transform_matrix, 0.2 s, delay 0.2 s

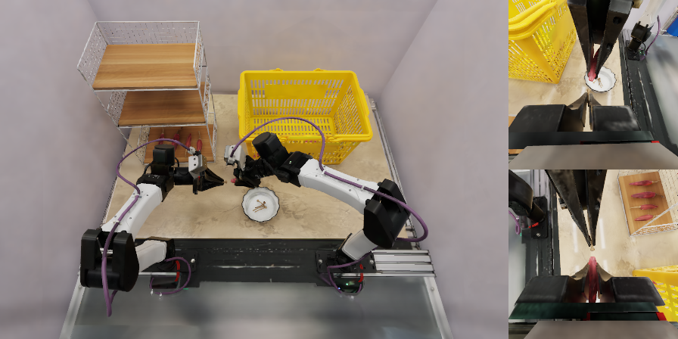R 226 67 172, 6 82 -57, 100 -8 -1, 13. L 227 124 166, 13 -97 -21, -99 -14 6, 4. Camera -162 17 957, 48 -1 -88, 0 -100 1
right matrix: 0.052 0.997 0.061 0.226 0.571 -0.080 0.817 0.067 0.819 -0.008 -0.574 0.172; gripper: 0.013
left matrix: 0.087 -0.988 0.129 0.227 -0.201 -0.144 -0.969 0.124 0.976 0.058 -0.211 0.166; gripper: 0.004

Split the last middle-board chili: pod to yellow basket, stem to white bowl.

right matrix: 0.051 0.997 0.061 0.225 0.571 -0.079 0.817 0.059 0.819 -0.007 -0.573 0.173; gripper: 0.012
left matrix: 0.047 -0.993 0.108 0.228 -0.184 -0.115 -0.976 0.125 0.982 0.026 -0.188 0.176; gripper: 0.003
